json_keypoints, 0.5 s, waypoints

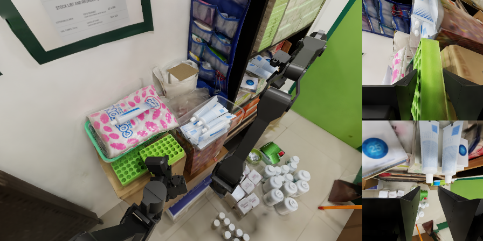R 165 -748 156, 42 -36 -83, 2 -92 40, 29. L 170 -115 88, 62 -74 -26, -35 3 -94, 36. Camera -65 10 663, 48 -38 -79, -63 -78 0
{"right": {"points": [115.5, -704.9, 256.0, 165.1, -725.6, 145.8, 165.9, -770.7, 165.7]}, "left": {"points": [94.8, -27.0, 119.0, 159.9, -114.5, 61.7, 179.5, -116.3, 114.1]}}

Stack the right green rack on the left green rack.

{"right": {"points": [115.5, -705.0, 256.1, 165.1, -725.5, 145.9, 165.9, -770.9, 165.9]}, "left": {"points": [108.9, 25.0, 124.4, 181.3, -60.9, 81.0, 189.0, -61.5, 99.5]}}
